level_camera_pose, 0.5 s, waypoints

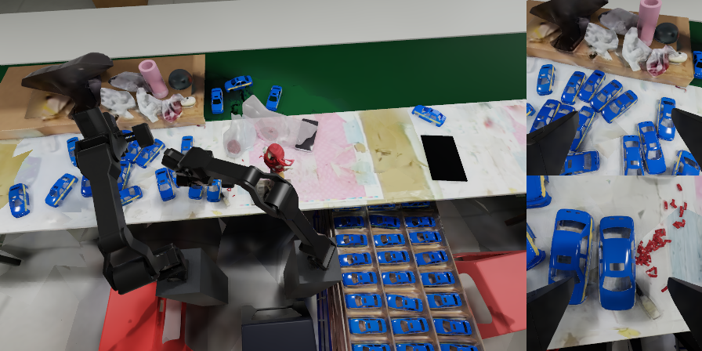R -194 851 431, 3 94 33, 100 -2 -4, 86. L -423 653 471, -28 66 70, 93 1 36, 86. Camera 934, -1 88 47, 100 1 0
R452713358503594533600498496086 L394663368472566570593501536086

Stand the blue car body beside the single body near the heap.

R451707356503594533600498495086 L394663368472566570593500536086
